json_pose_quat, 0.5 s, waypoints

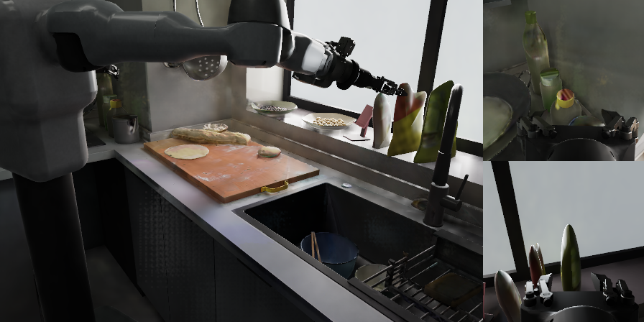R 678 -651 337, 79 -51 -34, -55 -83 -4, 62. L 570 472 284, 66 46 -59, 57 -82 0, 87. Camera -490 -921 553, 77 53 -35, 56 -83 0
{"right": {"position": [0.678, -0.651, 0.337], "rotation": [0.150, 0.779, -0.248, 0.556], "gripper": 0.062}, "left": {"position": [0.570, 0.472, 0.284], "rotation": [0.136, -0.849, -0.269, -0.434], "gripper": 0.087}}

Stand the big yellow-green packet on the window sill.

{"right": {"position": [0.678, -0.651, 0.340], "rotation": [0.150, 0.778, -0.248, 0.557], "gripper": 0.063}}
